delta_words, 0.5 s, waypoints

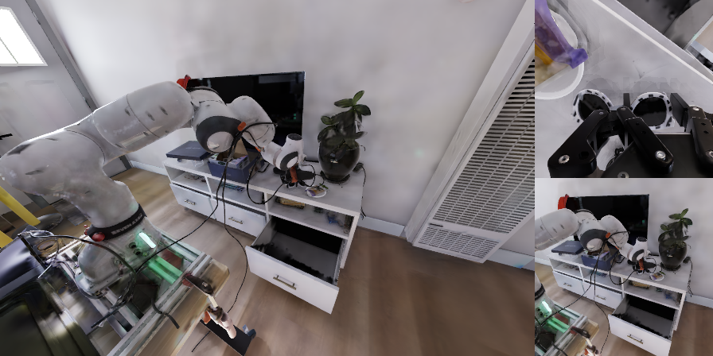R 105 597 838, -2 97 25, -100 1 -8, 50. Camera 1121, -4 54 84, 100 7 0

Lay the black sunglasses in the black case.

R left 17 up 87 away 41 tipaway 2 cw 13 close 40
